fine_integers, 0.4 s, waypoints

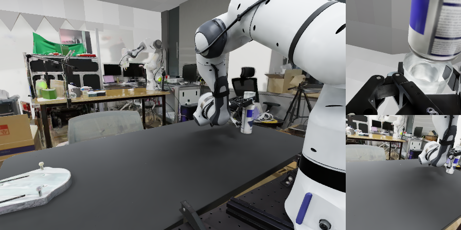R 542 -435 207, -21 -93 31, 97 -22 -2, 59. Camera -125 439 358, 84 -48 -24, -49 -87 0
54200,-43537,20746,11012,8993,-15385,5851

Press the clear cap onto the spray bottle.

54333,-44085,16782,11135,9014,-15252,1871
